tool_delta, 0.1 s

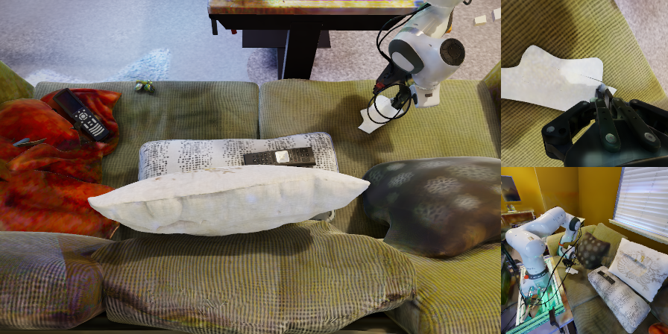R 502 952 734, 1 95 30, 60 -24 76, 9. Camera 982, 0 89 45, 100 0 0

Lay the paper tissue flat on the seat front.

R495505496501501502491
